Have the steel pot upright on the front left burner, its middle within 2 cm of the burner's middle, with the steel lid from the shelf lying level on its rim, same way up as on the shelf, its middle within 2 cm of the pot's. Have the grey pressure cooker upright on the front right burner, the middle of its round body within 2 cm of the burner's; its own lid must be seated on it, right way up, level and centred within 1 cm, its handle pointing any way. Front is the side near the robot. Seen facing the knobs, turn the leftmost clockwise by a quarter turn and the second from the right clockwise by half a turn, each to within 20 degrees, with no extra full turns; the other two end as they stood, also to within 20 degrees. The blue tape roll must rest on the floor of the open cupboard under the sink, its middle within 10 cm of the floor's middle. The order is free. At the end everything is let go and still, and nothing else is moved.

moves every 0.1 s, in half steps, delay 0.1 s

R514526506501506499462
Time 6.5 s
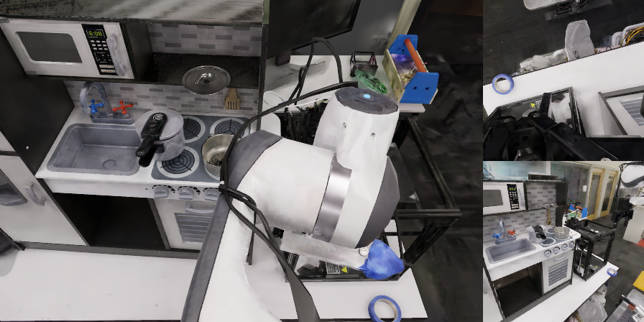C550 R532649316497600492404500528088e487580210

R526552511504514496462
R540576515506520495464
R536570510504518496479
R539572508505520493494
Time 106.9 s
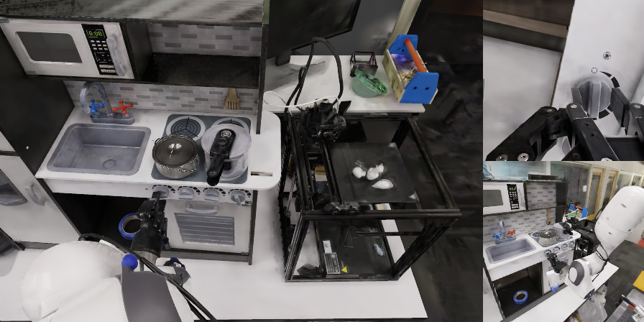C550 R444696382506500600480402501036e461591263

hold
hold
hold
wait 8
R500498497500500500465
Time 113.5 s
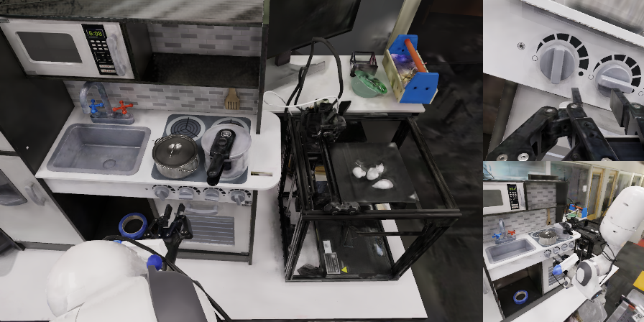C550 R459699376515501599592464487036e468589264

R579476471497500467500
R568478474497498470500
R568478474497498473500
R564478475497498473500
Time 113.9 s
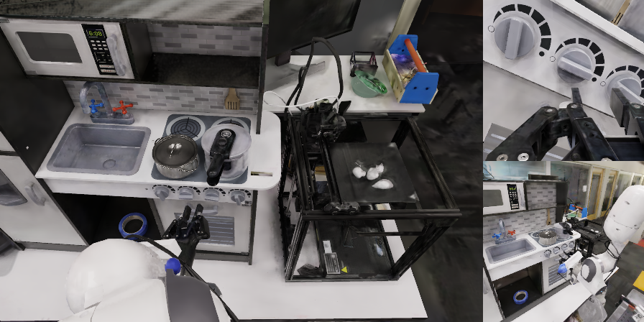C550 R471699375519501598586451484036e471588263

R558478475498498474500
R545478475497498479500
R522478477490494441500
R505478479481492401500
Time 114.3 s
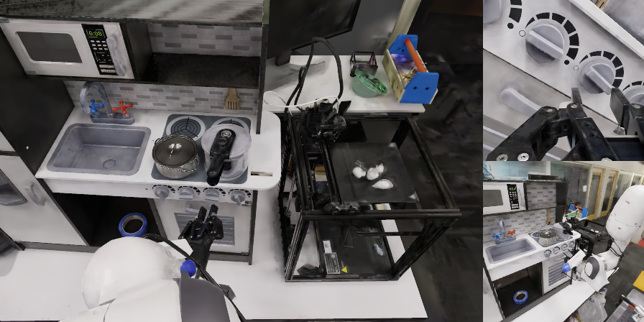C550 R480699375522501598577438483036e472588263

R495478480475492374500
R491480478472492361500
R489480488480492400500
R490482498489492443500
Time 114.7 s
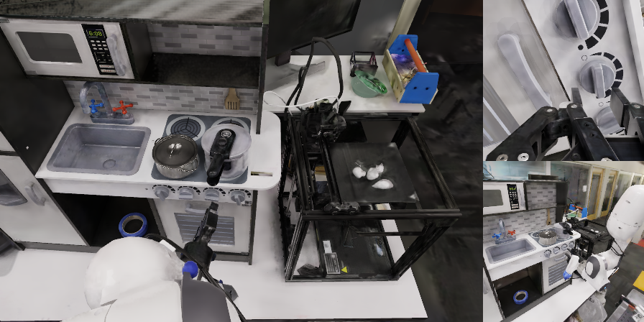C550 R481698375521500598524403495036e473588263

R492482497494492476500
R491482505498492489500
R490484509497492494500e499494487
R489486512499492496500e498494489
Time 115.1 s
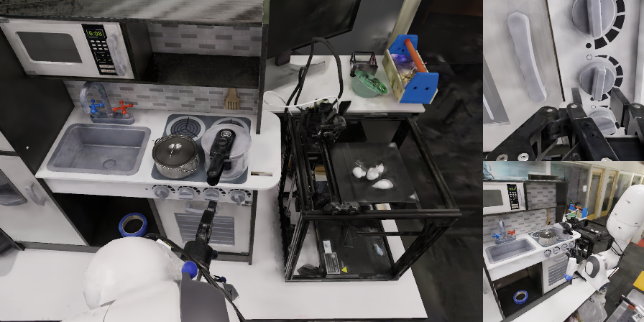C550 R481697376522499598515401496036e472588263

R487490515497492497500
R485496516496492498500
R489500518496492498500
R489502515496492498500
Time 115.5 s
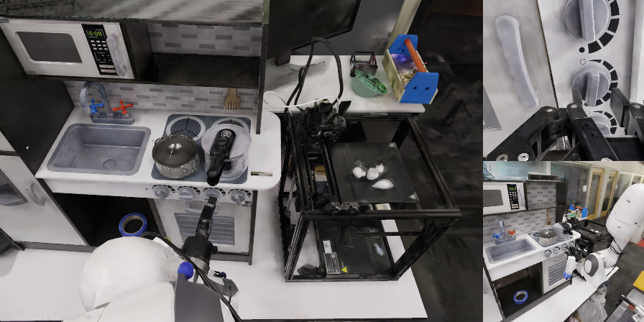C550 R481696378522499598515401495036e471588262

R490506509496492498500
R488508505494492497500
R489508502494492497500
R490506501497492497500
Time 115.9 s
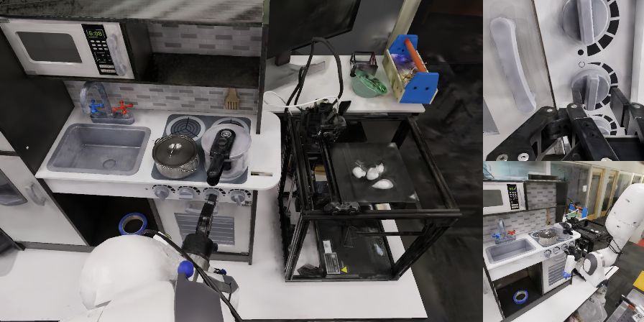C550 R481696379522499598515401496036e471588263

R490506501497492497500
R493504501497494497500
R497504500
hold
